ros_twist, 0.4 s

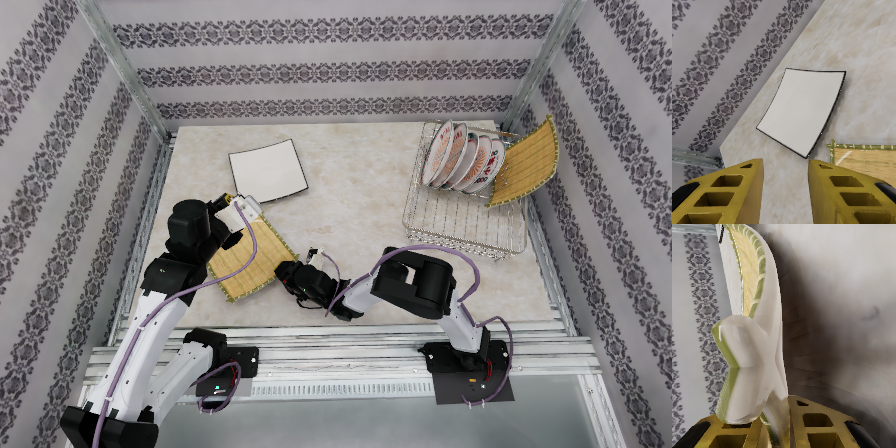R 226 162 29, 55 73 -40, -24 -32 -92, 8. L 289 229 257, 87 -23 -43, -48 -59 -65, 23. Camera -160 5 952, 49 0 -87, -2 -100 -1

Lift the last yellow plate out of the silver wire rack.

right_twist: {linear: {x: -0.001, y: -0.001, z: -0.001}, angular: {x: 0.00, y: 0.01, z: 0.01}}
right_gripper: {position: 0.000}
left_twist: {linear: {x: 0.000, y: 0.000, z: 0.000}, angular: {x: 0.00, y: 0.00, z: 0.00}}
left_gripper: {position: 0.023}
